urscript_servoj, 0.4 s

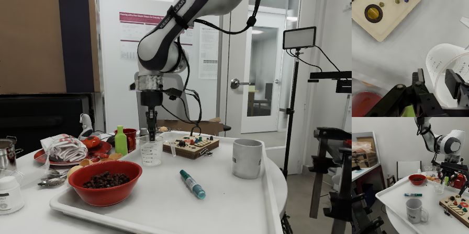R joints -15 59 8 -78 -2 132 -39, 699 -89 78, -6 11 -99, -50 86 12, 31. Camera 337 519 276, 40 -90 -17, -91 -41 0
servoj([-0.2578, 1.0356, 0.1318, -1.3541, -0.0401, 2.3101, -0.6756])
rq_move(161)

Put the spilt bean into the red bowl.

servoj([-0.2406, 1.0014, 0.1063, -1.3173, 0.0259, 2.1979, -0.4249])
rq_move(162)
